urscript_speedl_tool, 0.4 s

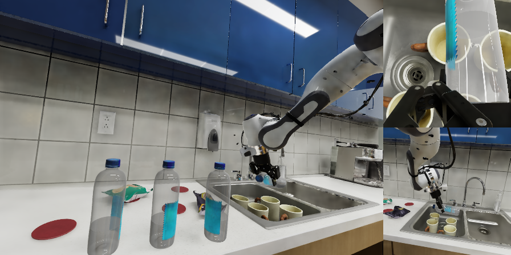R 393 190 782, 39 89 23, 55 -3 -83, 66. Camera 271, -1 -6 100, 100 -8 0

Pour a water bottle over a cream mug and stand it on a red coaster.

speedl(in_tool([-0.032, 0.000, 0.058, 0.00, 0.59, 0.02]), a=5)
rq_move(178)
